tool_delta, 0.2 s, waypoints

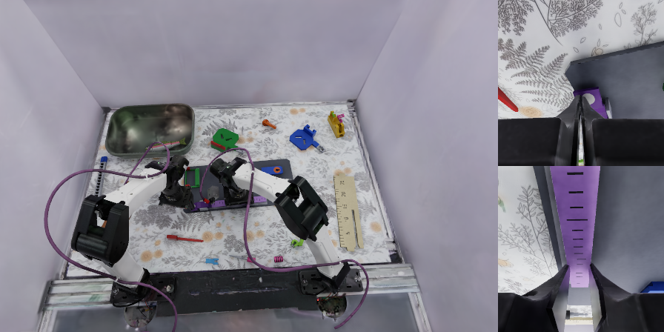R 7 944 375, 4 100 2, -12 -2 99, 23. L -210 933 341, 0 100 -3, 20 3 98, 0. Camera 966, 1 88 48, 100 -1 0

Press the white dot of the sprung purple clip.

R487488502504492502477 L499504501497499500500
